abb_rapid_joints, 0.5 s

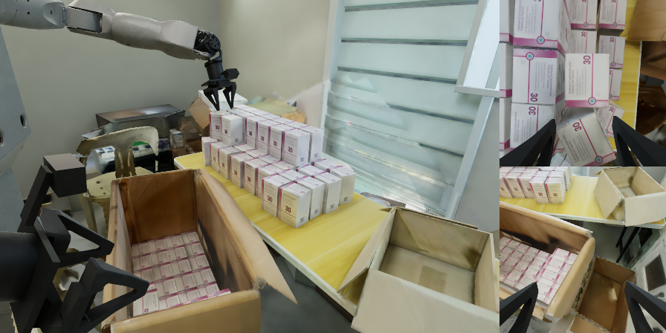R joints 42 -25 -39 132 -20 -37 44, 350 -405 220, 76 37 -53, 44 -90 -1, 89. L joints 76 64 -88 -85 30 33 59, 648 347 216, 15 -35 -92, -93 -36 -1, 56. Camera 407 -699 457, 28 87 -40, 95 -30 0
T_ROB_R: MoveAbsJ [42.5,-24.6,-39.0,132.1,-20.4,-37.0,44.1], vmax, fine, tool0;
T_ROB_R: g_MoveTo 89.0;
T_ROB_L: MoveAbsJ [76.4,63.9,-87.7,-85.2,29.7,33.1,59.1], vmax, fine, tool0;
T_ROB_L: g_MoveTo 56.3;

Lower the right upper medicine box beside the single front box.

T_ROB_R: g_MoveTo 88.9;
T_ROB_L: MoveAbsJ [74.4,61.3,-88.3,-83.4,29.9,32.1,57.5], vmax, fine, tool0;
T_ROB_L: g_MoveTo 56.8;
